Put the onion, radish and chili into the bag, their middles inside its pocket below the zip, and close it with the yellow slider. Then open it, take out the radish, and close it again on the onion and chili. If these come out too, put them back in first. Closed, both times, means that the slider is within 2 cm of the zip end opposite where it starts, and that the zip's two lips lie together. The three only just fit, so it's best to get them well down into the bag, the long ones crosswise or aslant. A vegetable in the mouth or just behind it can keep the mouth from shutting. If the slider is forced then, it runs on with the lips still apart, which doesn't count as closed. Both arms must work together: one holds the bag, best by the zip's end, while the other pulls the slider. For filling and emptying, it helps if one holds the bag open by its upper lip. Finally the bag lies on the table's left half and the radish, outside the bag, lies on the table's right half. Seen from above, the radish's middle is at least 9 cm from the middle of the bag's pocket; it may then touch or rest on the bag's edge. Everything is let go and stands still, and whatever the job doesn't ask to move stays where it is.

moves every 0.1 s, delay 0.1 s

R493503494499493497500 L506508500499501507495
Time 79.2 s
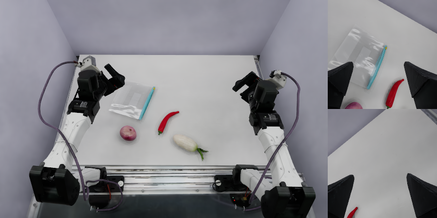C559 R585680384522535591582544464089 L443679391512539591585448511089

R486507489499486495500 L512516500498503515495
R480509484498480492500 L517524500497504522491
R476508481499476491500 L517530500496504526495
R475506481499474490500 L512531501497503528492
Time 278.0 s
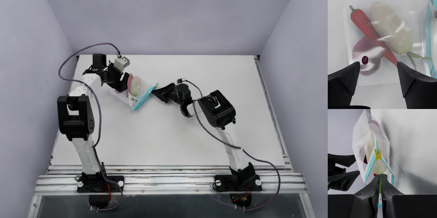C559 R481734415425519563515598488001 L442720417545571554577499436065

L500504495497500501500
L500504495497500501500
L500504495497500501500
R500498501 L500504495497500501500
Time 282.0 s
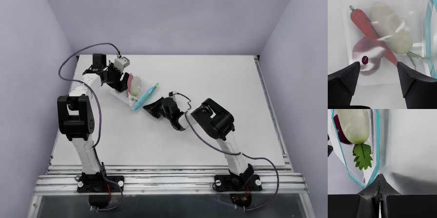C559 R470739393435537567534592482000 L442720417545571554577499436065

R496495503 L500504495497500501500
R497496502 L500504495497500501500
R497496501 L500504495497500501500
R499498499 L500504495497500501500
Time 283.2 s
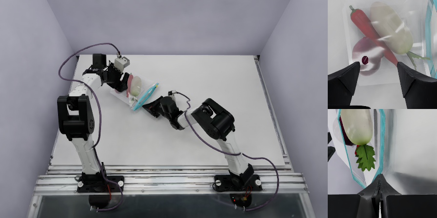C559 R469737394436538567535592482000 L442720417545571554577499436065

L500504495497500501500
R495501503 L500504495497500501500
R490501505 L500504495497500501500
R488503507499499499500 L500504495497500501500
R487509507 L500504495497500501500
R490520504496500496500 L500504495497500501500
R492529503495500495500 L500504495497500501500
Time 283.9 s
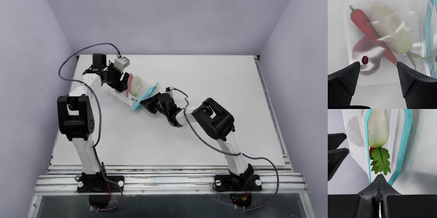C559 R465730398435533568531594485000 L442720417545571554577499436065

R494534501495499495500 L500504495497500501500
R494533501495499495500 L500504495497500501500
R496526501497498497500 L500504495497500501500
R496520501498497499500 L500504495497500501500
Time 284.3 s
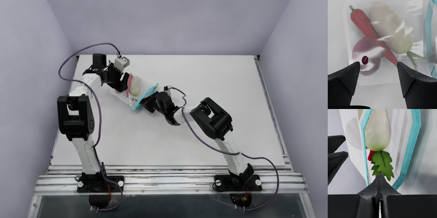C559 R463732399435534568533593484000 L442720417545571554577499436065

R495516501500496500500 L500504495497500501500
R495514502501495502500 L500504495497500501500
R494512503503493503500 L500504495497500501500
R493509504504492505500 L500504495497500501500
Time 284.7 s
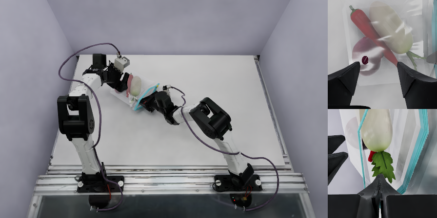C559 R462732399434533567533593486000 L442720417545571554577499436065

R491507504505492507500 L500504495497500501500
R491506506506492507500 L500504495497500501500
R493506505505493506500 L500504495497500501500
R492505504505493507500 L500504495497500501500
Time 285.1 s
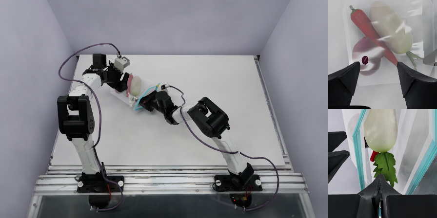C559 R460732400429528565529595491000 L442720417545571554577499436065

R491503504505493507500 L500504495497500501500
R492504503504494506500 L500504495497500501500
R493503502504495505500 L500504495497500501500
R496503502503496504500 L500504495497500501500
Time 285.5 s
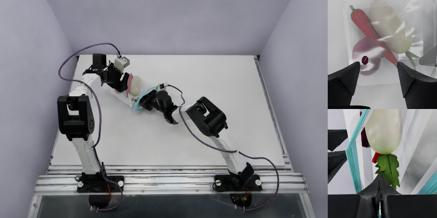C559 R458732401425523562526596495000 L442720417545571554577499436065

R498506501502497503500 L500504495497499501500
R498509501501497502500 L500504495497500501500
R499511500500497502500 L500504495497500501500
R499512500 L500504495497499501500
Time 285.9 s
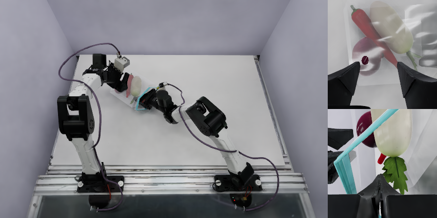C559 R457731402424520562523597498000 L442720417545571553577499436065

R501509499 L500504495497499501500
R501504500 L500504495497500501500
L500504495497500501500
R501499502 L500504495497499501500
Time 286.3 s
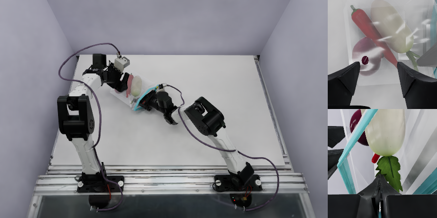C559 R457733401422519560523597498000 L442720417545571553577499436065

R501500501 L500504495497499501500
L500504495497500501500
L500504495497500501500
L500504495497499501500
R502504501496503499500 L500504495497499501500
R503507501492504498500 L500504495497500501500
R503509500489505497500 L500504495497499501500
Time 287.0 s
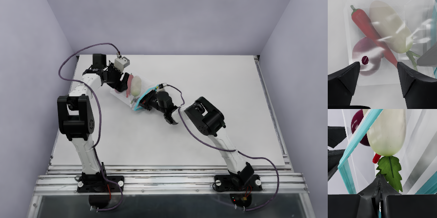C559 R457733401422519560522598498000 L442720417545571553577499436065

R504511499487506496500 L500504495497500501500
R504510499488506495500 L500504495497500501500
R504509499488505494500 L500504495497499501500
R505511498488505492500 L500504495497499501500
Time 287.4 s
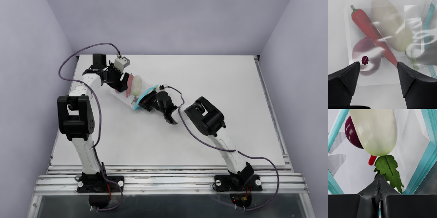C559 R457735402424524560521597489000 L442720417545571553577499436065

R505513497488505491500 L500504495497500501500
R506515496489505490500 L500504495497500501500
R506517495489505490500 L500504495497500501500
R506517495490504490500 L500504495497499501500
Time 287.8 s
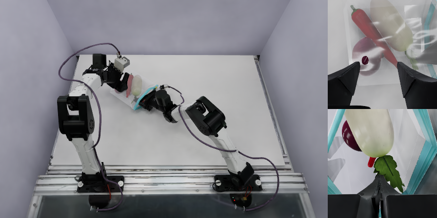C559 R457735402426530561523596482000 L442720417545571553577499436065

R506518494491504490500 L500504495497499501500
R506518494492503490500 L500504495497499501500
R506518494493503491500 L500504495497500501500
R506518493494502491500 L500504495497500501500
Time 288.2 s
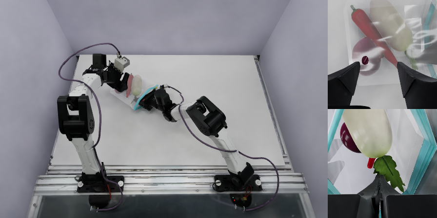C559 R457735403427532560524595479000 L442720417545571553577499436065

R506517493494502492500 L500504495497499501500
R506517493494502492500 L500504495497499501500
R506517493494502492500 L500504495497499501500
R506517493495501493500 L500504495497499501500
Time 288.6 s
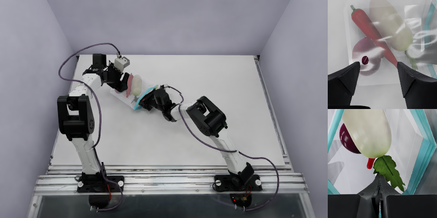C559 R458735403429534561526594477000 L442720417545571553577499436065

R505517493495500494500 L500504495497500501500
R504516494496500495500 L500504495497500501500
R504516494496499496500 L500504495497500501500
R504515494497499496500 L500504495497499501500
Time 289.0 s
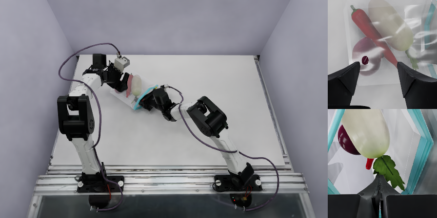C559 R458736403431537562528593476000 L442720417545571553577499436065

R503514494497499497500 L500504495497499501500
R503514495497499497500 L500504495497500501500
R502514495497499497500 L500504495497499501500
R502513496497499497500 L500504495497499501500
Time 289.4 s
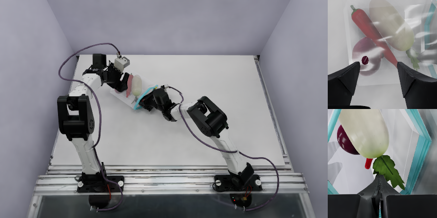C559 R459736402431537562528593475000 L442720417545571554577499436065

R502513496497499497500 L500504495497500501500
R502511496498499498500 L500504495497499501500
R502511496498499498500 L500504495497499501500
R501511497498499498500 L500504495497499501500
R502510497 L500504495497500501500
R501510497 L500504495497499501500
R501510497 L500504495497500501500
R501509498 L500504495497499501500
R502510498 L500504495497499501500
R501509498 L500504495497500501500
R501509498 L500504495497500501500
R501509498 L500504495497499501500
R501509498 L500504495497499501500
R501509498 L500504495497500501500
R501509498 L500504495497500501500
R501509498 L500504495497500501500
R503509498 L500504495497499501500
R505508498 L500504495497500501500
R507508499 L500504495497500501500
R509508499 L500504495497500501500
R510507500 L500504495497499501500
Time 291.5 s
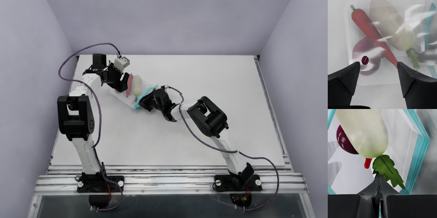C559 R459736402430537562528593476000 L442720417545571553577499436065

R511507500498499498500 L500504495497499501500
R510509500498499497500 L500504495497499501500
R509510499497500496500 L500504495497500501500
R508510500497500496500 L500504495497499501500
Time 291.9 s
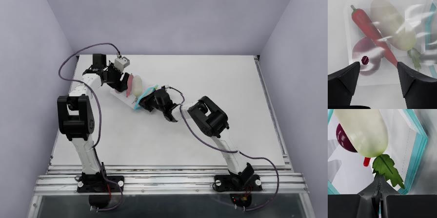C559 R459736401430537561528593476000 L442720417545571553577499436065

R508510501497501496500 L500504496497499501500
R508510501497501496500 L500504495497499501500
R508510501497501496500 L500504495497499501500
R508510501497501496500 L500504495497500501500
R508510501497501496500 L500504495497499501500
R508510501497501496500 L500504495497499501500
R508510501497501496500 L500504495497500501500
R508510501497501496500 L500504495497499501500
R508510501497501496500 L500504495497499501500
R508510501497501496500 L500504495497499501500
R508510501497501496500 L500504495497499501500
R508510501497501496500 L500504495497500501500
R508510501497501496500 L500504495497499501500
R508510501497501496500 L500504495497499501500
R505505501500500498500 L500504495497499501500
R503499500503500499500 L500504495497500501500
R502494499506500501500 L500504495497499501500
R501489499508500503500 L500504495497499501500
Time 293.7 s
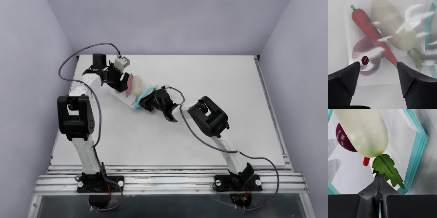C559 R460736401429536561528593477000 L442720417545571553577499436065

R506485499510500505500 L500504495497500501500
R508480497512500506500 L500504495497499501500
R512479493512500507500 L500504496497499501500
R516477493512500508500 L500504496497499501500
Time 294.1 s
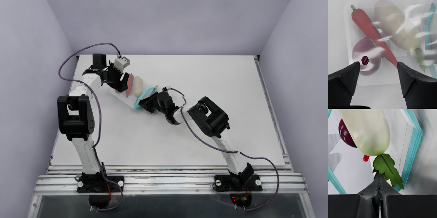C559 R462736398428531562526595483000 L442720417545571553577499436065

R511477497510500507500 L500504496497499501500
R512477500508501508500 L500504496497499501500
R509473502508501509500 L500504496497499501500
R507460505511501513500 L500504496497499501500
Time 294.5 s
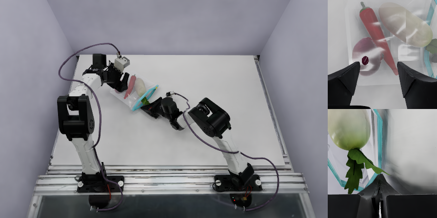C559 R467740393428533561528594482000 L442720417546571553577499436065

R505461505510501512500 L500504496497499501500
R505462507509502512540 L500504496497499501500
R505463509509502511540 L500504496497499501500
R506464509509502511539 L500504496497499501500
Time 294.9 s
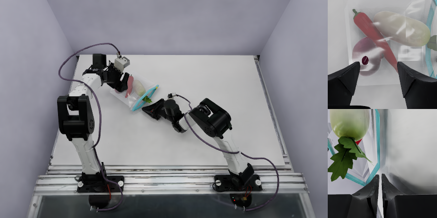C559 R469739391427529561525596484021 L442720417546571553577499436065

R507470509507502510510 L500504496497499501500
R507474511506502509506 L500504496497499501500
R507478511505503508500 L499504496497499501500
R506478512505503508500 L500504496497499501500
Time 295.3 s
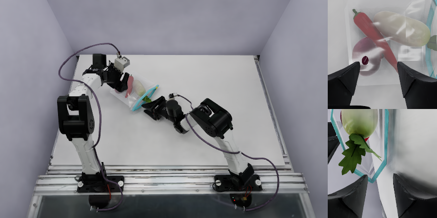C559 R470737391425526561520597484044 L442720417546571553577499436065

R505479512505503507500 L500504496497499501500
R504479513505503507500 L500504496497499501500
R504479513505503506500 L499504496497499501500
R504479513505503506500 L499504496497499501500
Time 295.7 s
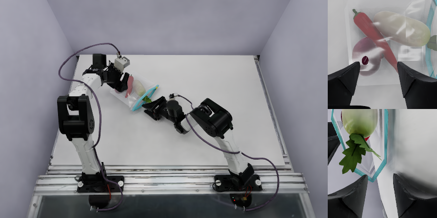C559 R470737390425525562520597484044 L442720417546571553577499436065

R504479513505503506500 L500504496497499501500
R504479512505503506500 L500504496497499501500
R504479513505503506500 L500504496497499501500
R503479512505503506500 L500504496497499501500
R503480512505503506500 L500504496497499501500
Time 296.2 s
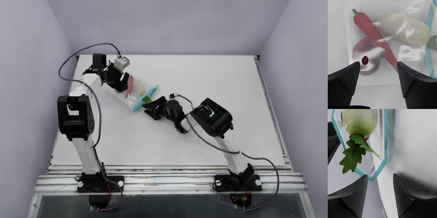C559 R471736391425525562520597485044 L442720417546571553577499436065

R500480509504502506500 L500504496497499501500
R497481506504501506500 L500504496497499501500
R495481504504501506500 L500504496497499501500
R494482503504500505500 L500504496497499501500
